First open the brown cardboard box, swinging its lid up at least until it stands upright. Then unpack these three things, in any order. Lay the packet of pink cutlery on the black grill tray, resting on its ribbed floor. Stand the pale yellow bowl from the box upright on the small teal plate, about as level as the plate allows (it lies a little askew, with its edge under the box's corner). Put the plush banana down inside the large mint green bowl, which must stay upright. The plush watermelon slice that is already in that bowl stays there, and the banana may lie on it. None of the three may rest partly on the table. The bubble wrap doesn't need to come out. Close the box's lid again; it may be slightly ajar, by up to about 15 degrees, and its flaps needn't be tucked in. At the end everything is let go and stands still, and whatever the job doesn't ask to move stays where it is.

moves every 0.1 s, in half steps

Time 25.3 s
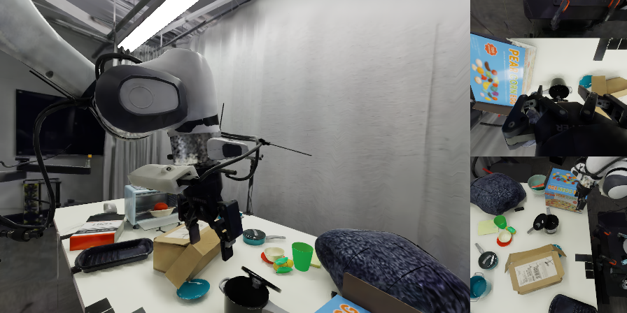C503 R491550336514599506426507566087e385447272

R502502517501508506489
R504506531501516508489
R508510559502530517472
R513510582503540522482
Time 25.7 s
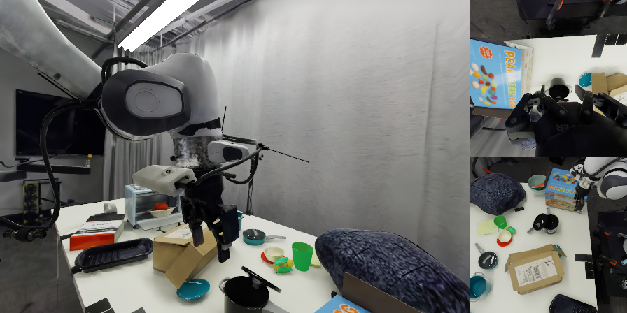C503 R491551339512599506431504572070e388446275

R518512599501548528464
R522514607502550531475
R524516608500552533465
R525518606500552533475
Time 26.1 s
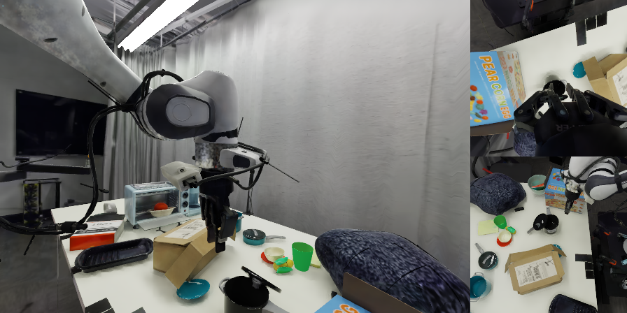C503 R492554352500600507451494587033e399446284

R523520605500552533464
R523522605500552533474
R522524604502552534481
R522526604503552532491
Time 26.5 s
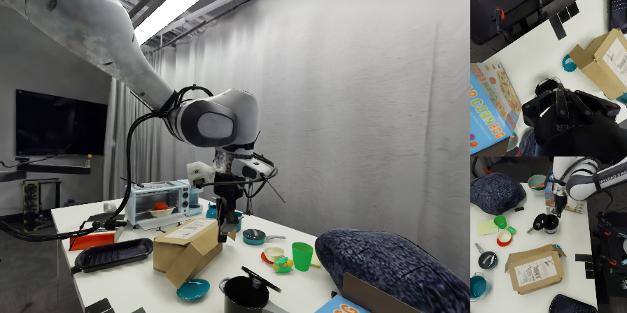C503 R494557366488599511476487596000e410447295

R523528602503552532500
R521530601502552531500
R520532603500552533500
R519532602500552533500
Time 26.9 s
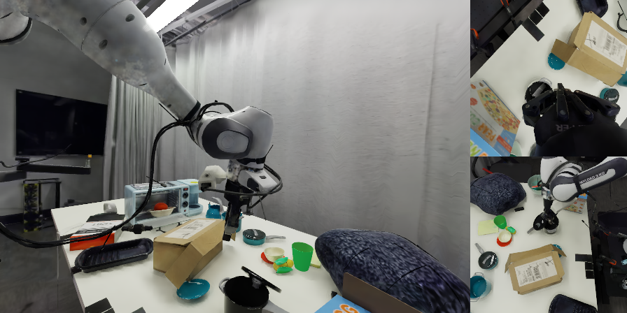C503 R496563379478596517503483599000e420451305

R518532599502550531500
R517530590503546530500
R515524576501538526500
R512518564500532523500
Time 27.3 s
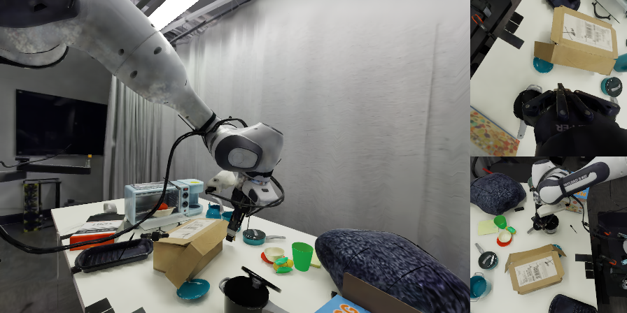C503 R498568391471593524527484595000e427456312

R511512556501528518500
R507506550502524517500
R505504544502520514500
R505500536500516513500
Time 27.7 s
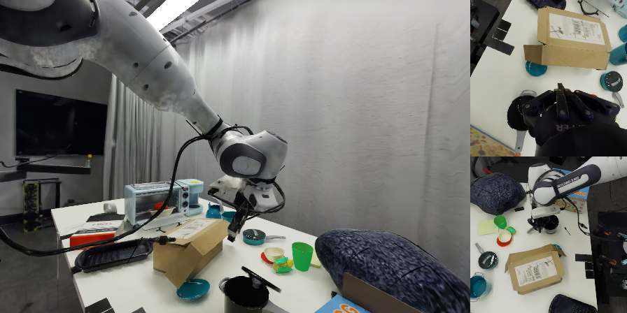C503 R499571396468591528538485591000e430459315

R505500534502514511500
R503500532502514511500
R502500531502514511500
R502502531502514511500
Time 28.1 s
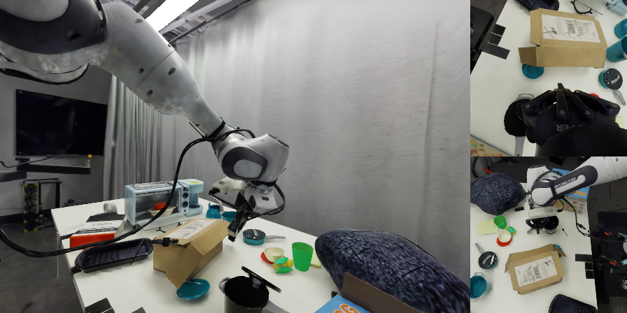C503 R499572399467590530543486589000e432461316

R502498527500510510500
R503496522501506508500
R502494517501504506500
R499492514501504506500
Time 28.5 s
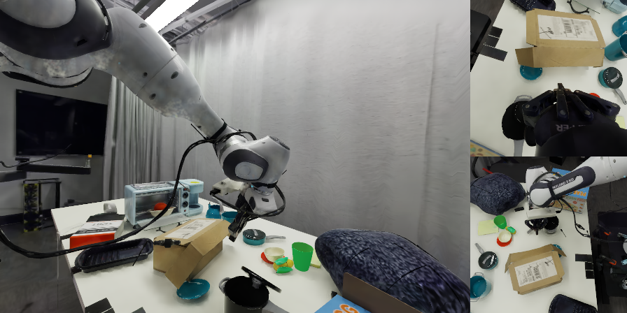C503 R500573400467589531545487588000e433462317

R499492512501504506500
R499492512501504506500
R499494512
R500496507
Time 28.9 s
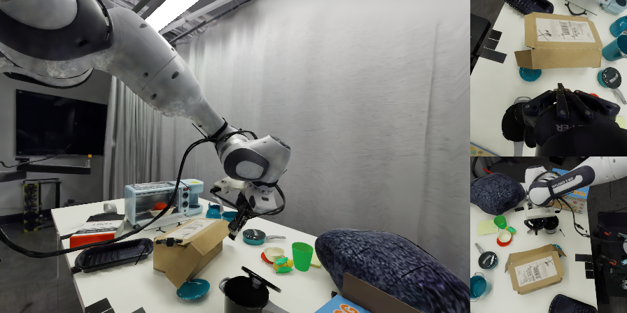C503 R500572402466588532547487587000e433462318

R502500504
R502502501
R500502500
hold
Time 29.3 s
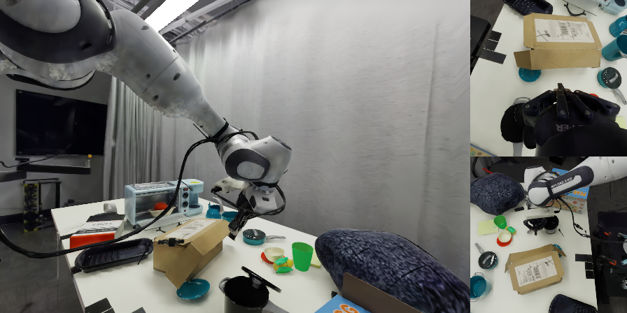C503 R500572402465588532547488587000e433462318

hold
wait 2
R493518512504500505500
R487540528506500509500
R482564541508498513500
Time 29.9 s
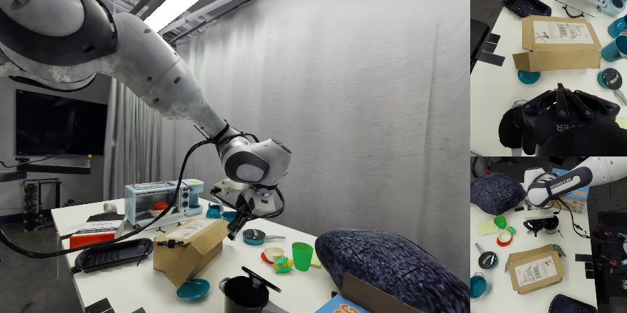C503 R498574404463587533549488586000e434464319

R480580550511496516500
R487580548509496514500
R484578548510496513500
R478574549512496511500
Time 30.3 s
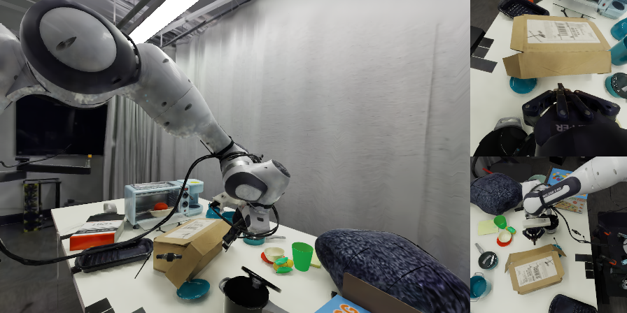C503 R493585411455582536550490586000e439470324

R485550536510498507500
R480536530506498502500
R476524525507498498500
R481498518506498495500
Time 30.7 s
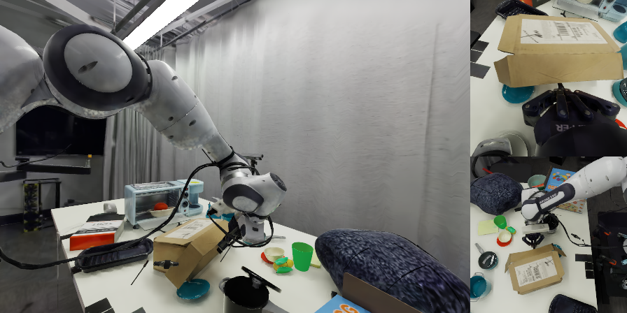C503 R488591416451579537550490586000e441474327

R488478513505498494500
R495456504498498489500
R498436499496498485500
R496416495490498480500
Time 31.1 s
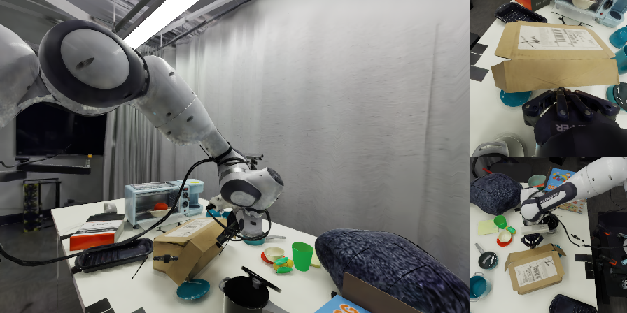C503 R488586419452579538549488587000e439472326

R492408491484496478500
R480398490481496476500
R471394488478496476500
R457386490476496475500
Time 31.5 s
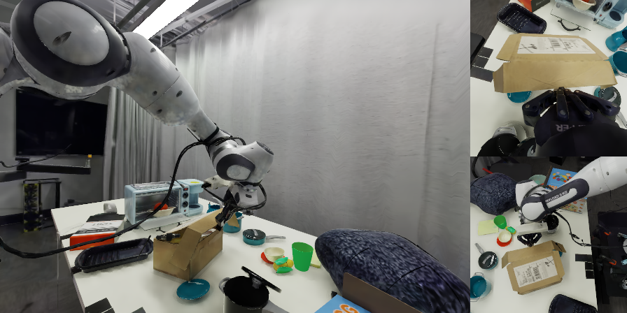C503 R486571421460586531546489588000e432465324

R449378491474494475500
R435378496472494474500
R428380503472494474500
R418392513473496472500
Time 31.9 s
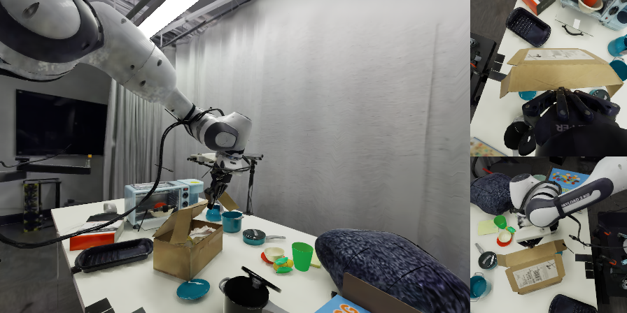C503 R477553424470593519542495590000e423459321

R413404519473496472500
R414426521478498473500
R420442523479498474500
R430456520482498477500
